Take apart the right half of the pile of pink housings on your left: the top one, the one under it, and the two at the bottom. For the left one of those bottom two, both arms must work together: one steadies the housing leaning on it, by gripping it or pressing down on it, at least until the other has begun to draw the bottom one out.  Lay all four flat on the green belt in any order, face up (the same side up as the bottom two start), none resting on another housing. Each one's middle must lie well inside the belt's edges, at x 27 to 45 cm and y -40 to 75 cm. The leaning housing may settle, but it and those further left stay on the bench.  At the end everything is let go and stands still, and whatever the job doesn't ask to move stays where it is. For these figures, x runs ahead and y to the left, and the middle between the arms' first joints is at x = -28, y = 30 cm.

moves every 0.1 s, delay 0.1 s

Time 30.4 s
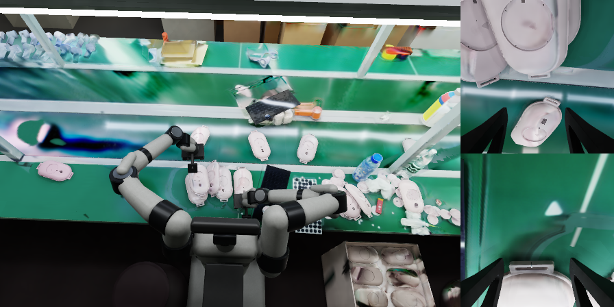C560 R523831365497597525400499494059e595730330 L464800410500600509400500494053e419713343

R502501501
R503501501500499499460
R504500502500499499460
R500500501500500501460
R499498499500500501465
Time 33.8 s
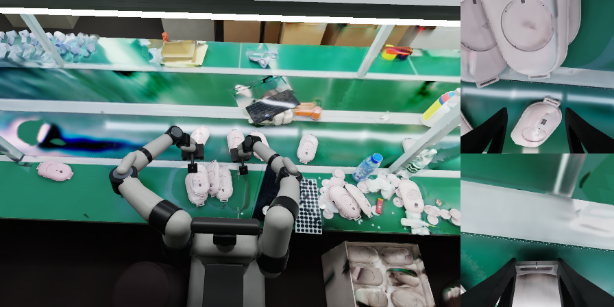C560 R519832427497597523401500486036e561741356 L464800410500600509400500494053e419713343

R497499502
R497499501
R498499501
hold
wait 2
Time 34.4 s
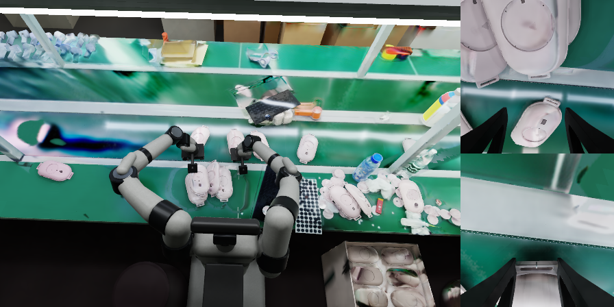C560 R519831427497597523401500486036e561741356 L464800410500600509400500494053e419713343

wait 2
R500500500500499500519
R500499500500499500519
R501486498499500500523
R501472497499500500510
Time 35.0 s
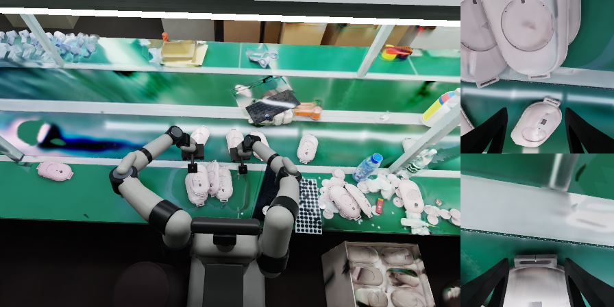C560 R517829426495597522401498486057e564738355 L464800410500600509400500494053e419713343

R499455485
R501446473501501498500
R496462452
R495479440502503498500
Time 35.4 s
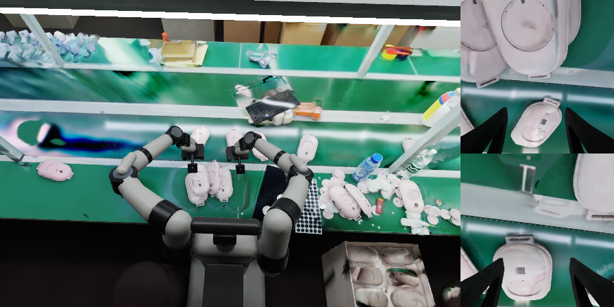C560 R513812416495597524401499486059e572731351 L464800410500600509400500494053e419713343

R491493430500503499500
R490496428
R488494432500503499500 L510500499499500504500
R486494431 L519500498498501507500
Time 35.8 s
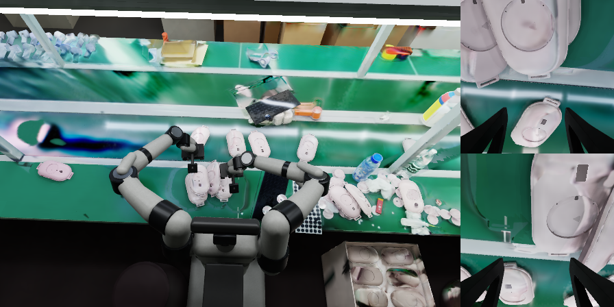C560 R504810384496597524401499489059e582726344 L464801409495600508400496493053e423714346

R487508437 L541500495496503514500
R490521447500501499500 L555498496495505521500
R496530472 L564498494494507526500
R498531486 L563499494493507527500
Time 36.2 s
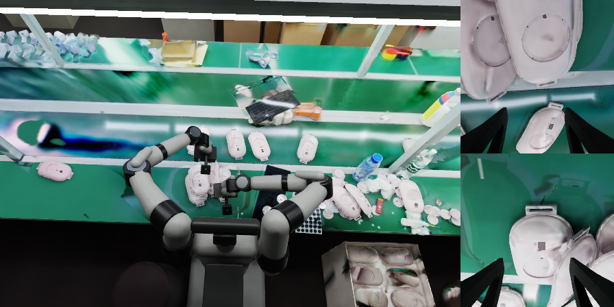C560 R500817367498597523400500491059e584729342 L479801406469595503405469499053e436715353

R498517499 L560504493493506525500
R501507500 L558509493494505521500e585507519
R500502497 L537517492496503512500e562502508
R500501497 L518517498500502504500
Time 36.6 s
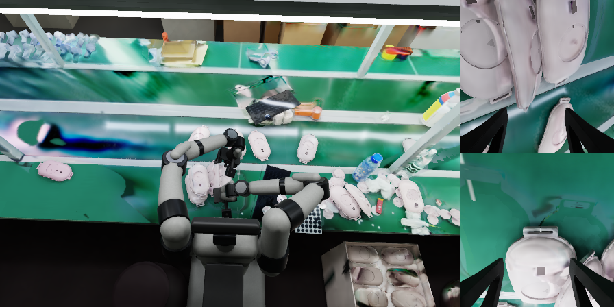C560 R500821368498597524400500491059e583732343 L498806402442581500419442509053e460719361

R500501497 L504507502
L496503503
hold
hold
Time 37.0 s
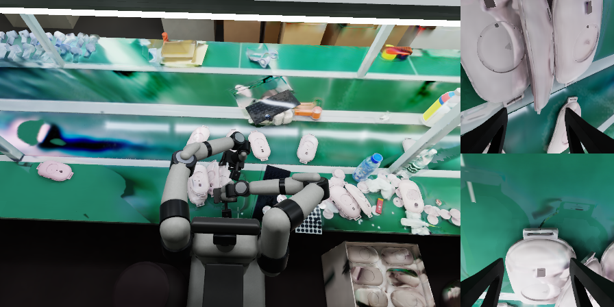C560 R500821367498597524400500491059e582733343 L498807403442581500419442507053e465720361

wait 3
R499512500500499500491 L494508501500501501500
R499523501501498500491 L488517502500502501500
R499526499500498500495 L483524500
R499521499 L484524499499502500500e507502499
R498513501 L485518500e510497498
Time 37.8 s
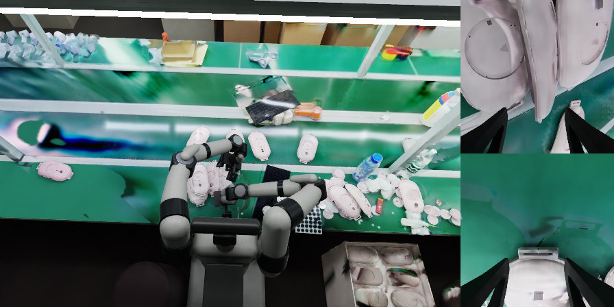C560 R499829367496597524401499489050e581737343 L492815403441581501419441508053e465722361

R499509500 L492509501
R499504501 L506500500500501499460
L506500497499502499460
L504499498499501500460
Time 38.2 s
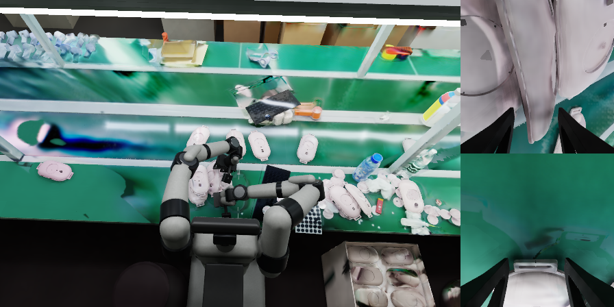C560 R499831367496597524401499488050e580739344 L490818404441580502420441508024e466722361

L502500498499501500477
L503500498499501500478
L503499498499501499478
L503499499
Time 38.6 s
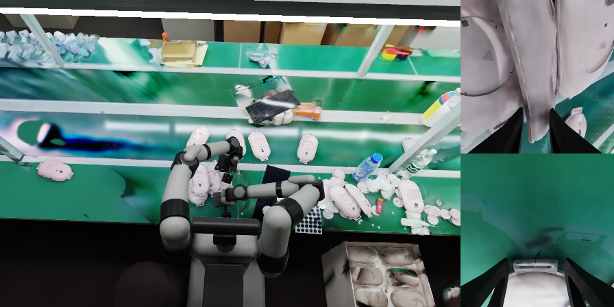C560 R499831367496597524401499488050e580739344 L490818404441581502420441508024e466722361

L501500499
hold
hold
R500500500500500500495
R500501500500500500495
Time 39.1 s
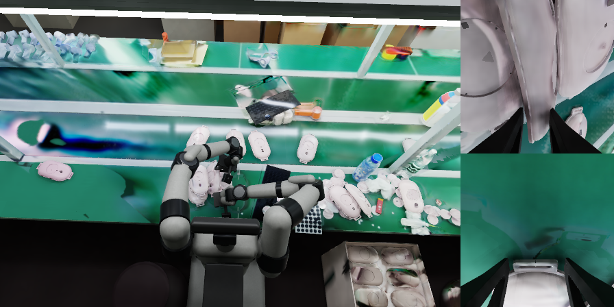C560 R499831367496597524401499488049e580739344 L490818404441581502420441509024e466722361

R500501500500500500460
R500500500500500500460
R500500500500500500465
R500500500500500500465
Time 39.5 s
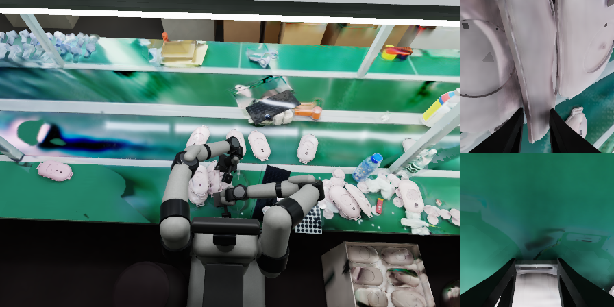C560 R499832367496597524401499488036e580739344 L490818404441581502420441509024e466722361

R500500500500500500465
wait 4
R508499501 L500499500
R516499503 L500498500
R529499504
R539499506 Le509494498
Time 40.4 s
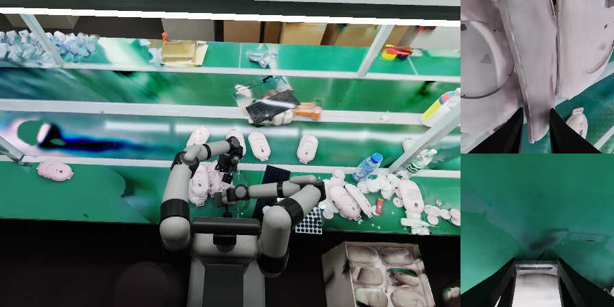C560 R505831367495597524401498488036e584735341 L490817404441581501419442509024e467721360

R545497508 Le511493498
R545494508 L500499502
R552490509500502499490
R558488510500503499490 L498499501
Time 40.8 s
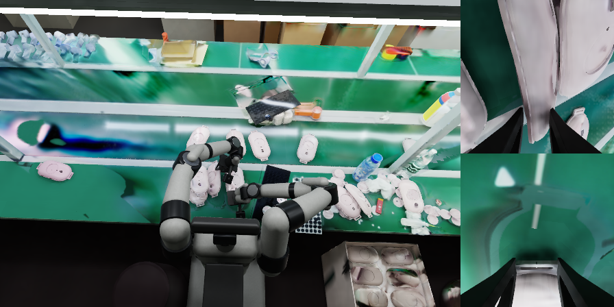C560 R519830369495597523401498489036e591728335 L491817404442581501419442509024e469720360

R563486512501505498490 L499504501501500501518
R563485511501506498490 L501509501500500501518e512503499
R561484510500507499490 L505511501500500500539e515506499
R562484511500508499490 L508513500500500499526
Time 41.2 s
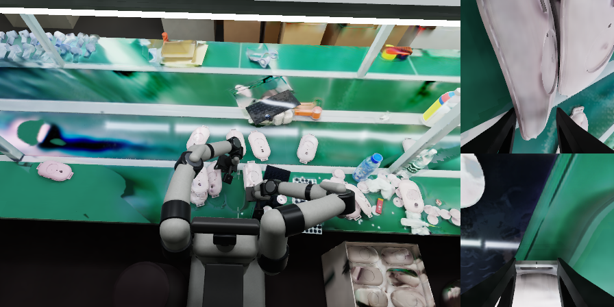C560 R542825372497597523400498495036e597717324 L490819405440580502420440509049e471721360

R559485520500510499490 L521505500500500499514
R557484529500511499490 L529498502
R544486541501510500490 L522474498503501495500
R535489546500510500490 L510456492507501491500
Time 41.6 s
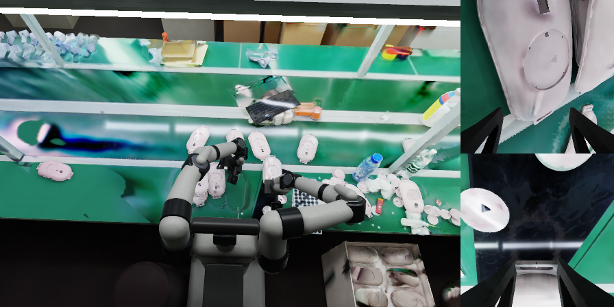C560 R564820381501597523400500508036e599712320 L500818403443582503418443510062e472718358

R523493553500509500490 L480450493513499486500
R508496555499508501490 L456454498517496483500
R502501553498507501490 L450465496513496486500
R503502554498507501490 L459471498510497490500
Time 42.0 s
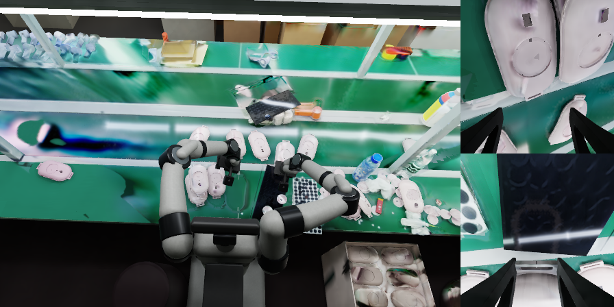C560 R573817404505597523402500520036e595717329 L491801398462591516408461502062e459698353

R503507553499506501490 L479485500506499495500
R502513551499506501490 L491495500
R498525532499503500490 L498501502
R494533515499501501490 L498501501
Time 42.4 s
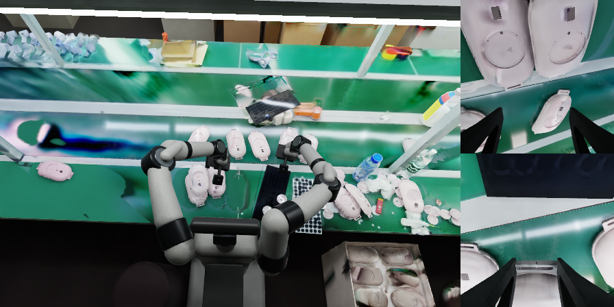C560 R578820425508597524404500530036e586726342 L486797399467592520406466500062e451691347

R493531502 L498501501
R497524500 L498501502
R498514500 L498501501
R499508502
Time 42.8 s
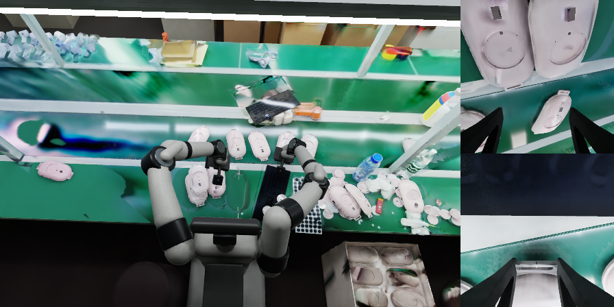C560 R576831425507597521404500529036e582734346 L486798399467592520406466500062e451691347

R498504501
hold
hold
hold
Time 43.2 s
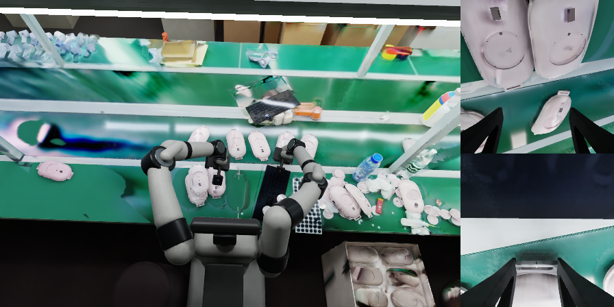C560 R576832425506597522404500528036e581734346 L486798398467592520406466500062e451691347

hold
R500498501500501500519
R501498501500501500519
R500483499500500500518
R499468497
R502456497
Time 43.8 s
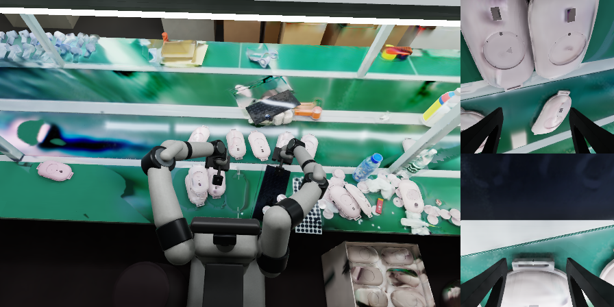C560 R574828424505598521404499528054e583731345 L486798399467592520406466500062e451691347

R507454497
R507473496
R505491497
R503500497
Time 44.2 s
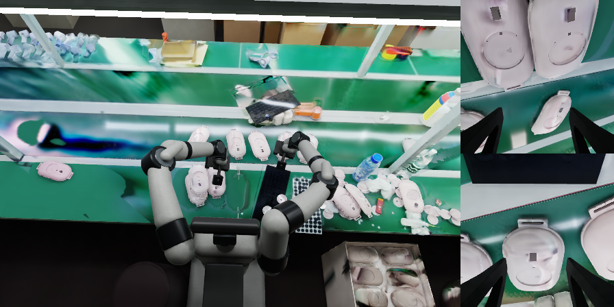C560 R575815425506597524404499529054e586724342 L486798399467592520406466500062e451691347

R502502496
R502502496
R502502496
R502502497
